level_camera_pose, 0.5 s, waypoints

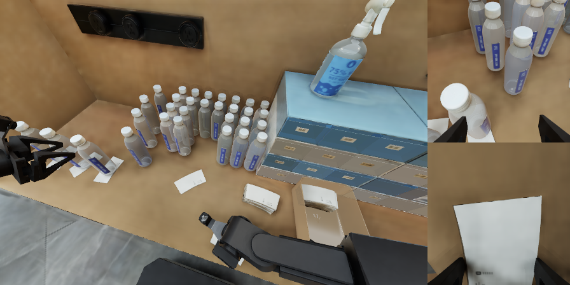R 64 558 47, -1 100 0, 55 0 84, 59. L -393 337 233, 46 53 71, 84 0 -54, 61. Base. Camera 571, 2 78 62, 100 -3 0
R516640262499600500555500584059 L402584308546553571584500446061 B500500500

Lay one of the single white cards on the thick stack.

R518632263501600499558500582054 L402584308546553571584500446062
